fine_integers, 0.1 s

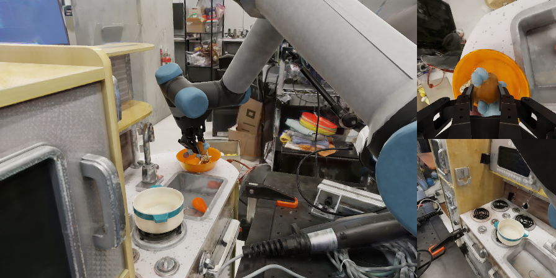R 615 -479 91, -14 -42 -90, 15 89 -43, 30. Camera 224 410 483, 35 -87 -36, -93 -37 0
61530,-47894,9113,-2640,-29545,6670,3026

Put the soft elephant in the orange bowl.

61570,-47824,9230,-2635,-29565,6712,8
